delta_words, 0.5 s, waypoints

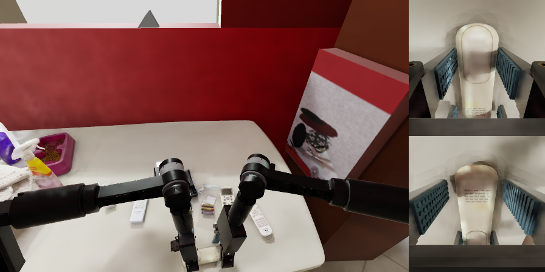R 44 712 254, -18 98 -4, 17 0 -99, 60. L -41 711 239, 5 100 1, -17 0 99, 43. Base. Camera 730, 0 64 77, 100 0 0

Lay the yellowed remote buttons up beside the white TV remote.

R right 26 up 78 away 9 tipleft 6 open 2 L left 8 up 26 near 1 tipright 2 close 43 B500500501
